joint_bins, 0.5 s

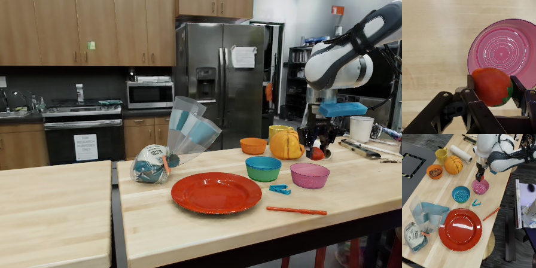R joints -5 -21 -14 -144 -6 124 4, 400 -143 92, -1 0 -100, 34 94 0, 47. Camera -63 645 373, 79 -57 -24, -59 -81 -1

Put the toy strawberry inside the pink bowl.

132 133 131 113 129 147 135 21
